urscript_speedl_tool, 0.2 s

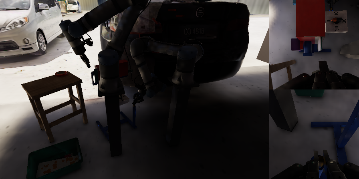R -3 812 1176, -58 71 -39, -56 0 83, 10. L -330 405 1060, 27 94 21, 56 2 -83, 0. Camera 1096, 0 49 87, 100 0 0

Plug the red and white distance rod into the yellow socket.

speedl(in_tool([0.027, 0.003, -0.027, 0.00, 0.00, 0.00]), a=5) # right
rq_move(255) # right
speedl(in_tool([0.000, 0.000, 0.000, 0.00, 0.00, 0.00]), a=5) # left
rq_move(254) # left
